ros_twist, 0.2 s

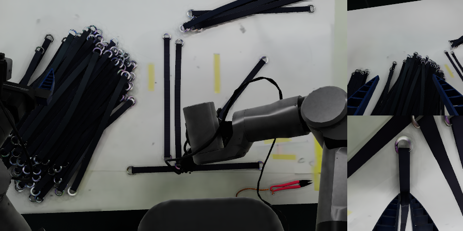R 313 -98 22, 14 -11 -98, 59 81 -1, 16. L 431 321 250, 78 -22 -59, -25 -97 2, 102. Camera 144 8 1172, 18 -1 -98, -4 -100 0

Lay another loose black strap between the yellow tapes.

right_twist: {linear: {x: 0.045, y: 0.086, z: -0.001}, angular: {x: 0.00, y: 0.03, z: 1.13}}
right_gripper: {position: 0.000}
left_twist: {linear: {x: 0.000, y: 0.000, z: 0.000}, angular: {x: 0.00, y: 0.00, z: 0.00}}
left_gripper: {position: 0.102}
